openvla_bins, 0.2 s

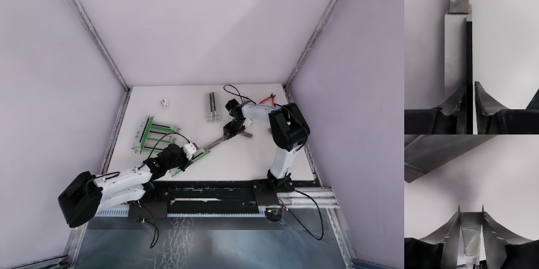R 149 7 928, -4 45 89, 56 75 -35, 26. L -58 135 841, 67 -10 74, 57 71 -42, 7. Camera 852, -3 -49 -87

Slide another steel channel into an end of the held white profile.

125 128 127 126 133 127 1 128 128 128 128 128 128 0
